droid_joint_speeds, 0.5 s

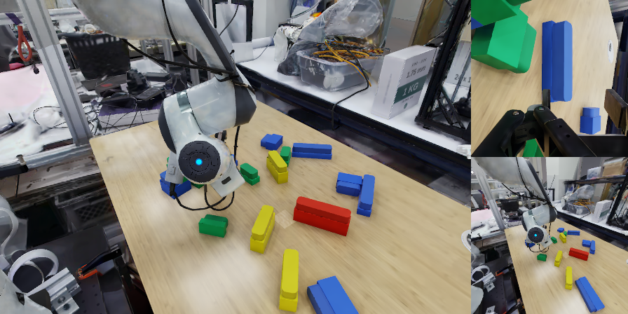R joints -12 20 21 -138 118 140 -59, 527 193 89, 48 70 -53, 47 30 83, 58. Camera 220 -395 524, 43 71 -56, 83 -55 -5

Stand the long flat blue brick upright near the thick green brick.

[0.00, 0.00, 0.00, 0.00, 0.00, 0.00, 0.00, 0.34]
